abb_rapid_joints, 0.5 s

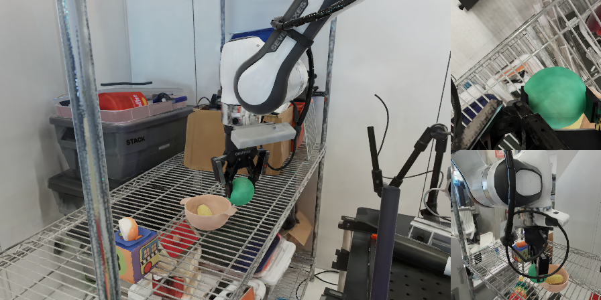R joints -5 31 -2 -116 -2 148 32, 599 -73 118, 1 -3 -100, 60 80 -2, 57. Camera 305 617 469, 41 -85 -31, -90 -44 0
MoveAbsJ [-4.9,31.0,-1.6,-116.0,-1.9,147.6,32.3], vmax, fine, tool0;
g_MoveTo 57.3;

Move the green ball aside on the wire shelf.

MoveAbsJ [-12.4,38.9,-1.6,-106.5,1.4,145.1,25.9], vmax, fine, tool0;
g_MoveTo 17.3;
